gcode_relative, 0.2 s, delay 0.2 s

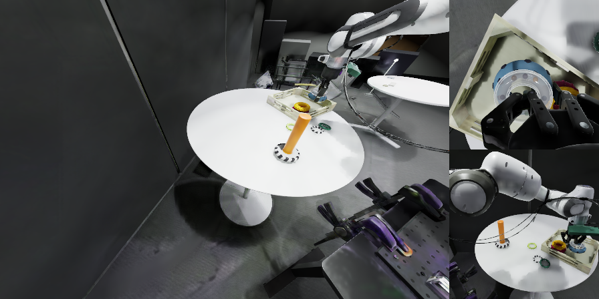R 734 -292 86, 1 0 -100, -60 80 -1, 32. Camera 278 509 437, 63 -29 -72, -42 -91 1

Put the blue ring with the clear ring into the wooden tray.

G91 G1 X0.8 Y-1.8 Z-3.7 A0.0 B0.0 C0.0 S0.2
